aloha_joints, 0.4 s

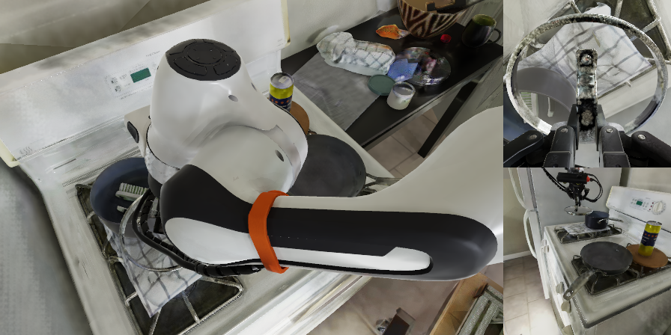R joints 22 9 -2 -103 8 128 -26, 624 258 206, 22 21 -95, -66 75 2, 16. Camera 333 342 732, 40 -40 -82, -71 -71 0
[0.389, 0.154, -0.037, -1.803, 0.148, 2.236, -0.454, 0.18]

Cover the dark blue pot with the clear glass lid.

[0.359, 0.406, -0.049, -1.426, 0.131, 2.112, -0.462, 0.00]
